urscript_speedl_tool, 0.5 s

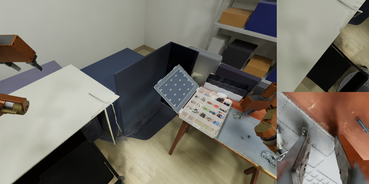R 710 712 498, 0 100 1, 100 0 4, 20. L -454 320 449, 3 94 34, 100 -2 -2, 84. Base. Camera 728, 0 72 70, 100 0 0

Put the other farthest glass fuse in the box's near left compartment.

speedl(in_tool([0.012, -0.021, -0.013, 0.00, 0.01, 0.00]), a=5) # right
rq_move(195) # right
speedl(in_tool([0.000, 0.000, 0.000, 0.00, 0.00, 0.00]), a=5) # left
rq_move(0) # left
set_base([0.000, 0.000, 0.000])
